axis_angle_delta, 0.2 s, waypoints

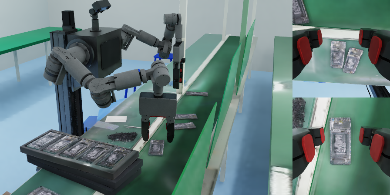R 464 -244 42, -10 34 -94, 97 24 -1, 106. L 387 442 120, 2 1 -100, 3 -100 -1, 106. Camera 943 -1739 836, -32 88 -34, 94 34 0

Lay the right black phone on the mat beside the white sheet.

right position: -0.1 -0.1 -2.7; rotation: -0.79 -0.31 0.52 0.3
left position: 0.0 0.0 0.0; rotation: -0.82 -0.11 0.56 0.1
